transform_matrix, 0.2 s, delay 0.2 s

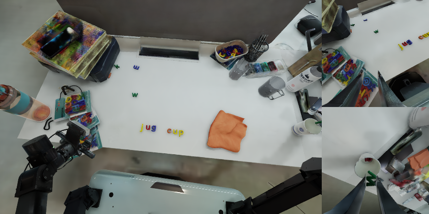R 373 -639 129, 16 -14 -98, 74 -64 22, 23. L 250 316 131, 70 -27 -66, -44 -89 -11, 32. Camera 157 11 739, 36 4 -93, 8 -100 -1
right matrix: 0.652 0.740 0.162 0.373 0.758 -0.636 -0.144 -0.639 -0.003 0.217 -0.976 0.129; gripper: 0.023
left matrix: 0.558 -0.442 0.702 0.250 -0.369 -0.890 -0.267 0.316 0.743 -0.110 -0.660 0.131; gripper: 0.032

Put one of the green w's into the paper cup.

right matrix: 0.652 0.744 0.143 0.370 0.758 -0.638 -0.135 -0.638 -0.009 0.197 -0.980 0.125; gripper: 0.000
left matrix: 0.558 -0.442 0.702 0.250 -0.368 -0.890 -0.268 0.316 0.744 -0.108 -0.660 0.131; gripper: 0.031
